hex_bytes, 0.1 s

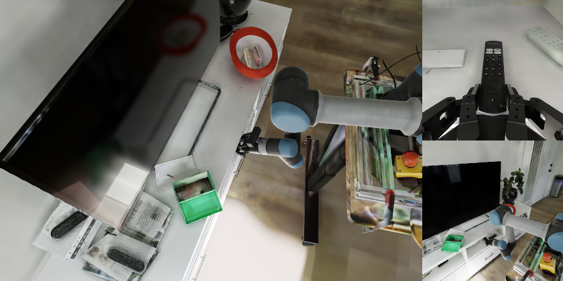R 97 1181 573, -72 59 36, 45 1 89, 35. Camera 1215, -1 89 45, 100 2 0

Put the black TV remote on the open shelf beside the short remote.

7FB80180A800800800FF1
